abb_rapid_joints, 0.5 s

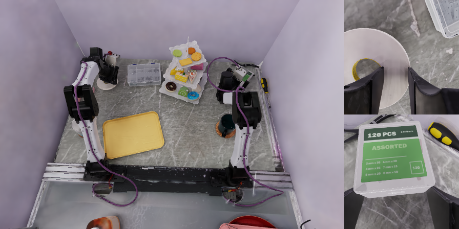R joints 4 130 73 37 47 15, 554 -387 51, 69 -69 -23, -71 -71 0, 90. L joints 8 130 111 -47 15 25, 510 345 65, 43 -21 -88, -36 -93 4, 34. Camera -161 -13 972, 46 1 -89, 4 -100 1
T_ROB_R: MoveAbsJ [4.0,129.8,73.4,36.6,47.1,14.5], vmax, fine, tool0;
T_ROB_R: g_MoveTo 89.9;
T_ROB_L: MoveAbsJ [7.8,129.9,111.4,-47.4,15.1,24.7], vmax, fine, tool0;
T_ROB_L: g_MoveTo 34.0;

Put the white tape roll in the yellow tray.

T_ROB_R: MoveAbsJ [4.0,129.8,73.4,36.4,47.1,14.5], vmax, fine, tool0;
T_ROB_R: g_MoveTo 75.0;
T_ROB_L: MoveAbsJ [-0.1,111.8,90.5,-47.2,1.8,2.7], vmax, fine, tool0;
T_ROB_L: g_MoveTo 20.2;
